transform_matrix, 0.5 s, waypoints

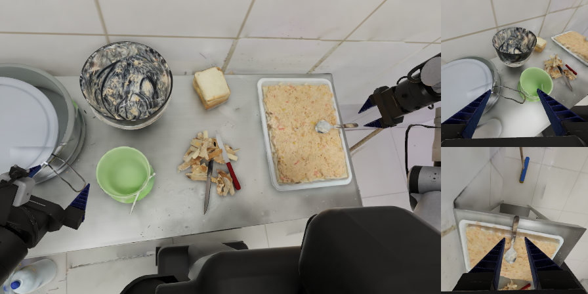R 435 -445 117, 1 -1 -100, -96 -27 -1, 45. L 238 411 236, 74 -32 -59, -39 -92 1, 103. Camera 152 213 860, 23 -21 -95, -5 -98 21
right matrix: 0.274 -0.962 0.008 0.435 -0.962 -0.274 -0.009 -0.445 0.010 -0.005 -1.000 0.117; gripper: 0.045
left matrix: 0.545 -0.389 0.743 0.238 -0.218 -0.921 -0.322 0.411 0.810 0.014 -0.587 0.236; gripper: 0.103

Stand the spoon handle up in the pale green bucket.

right matrix: 0.108 -0.994 -0.003 0.434 -0.990 -0.108 0.091 -0.460 -0.091 -0.007 -0.996 0.102; gripper: 0.038
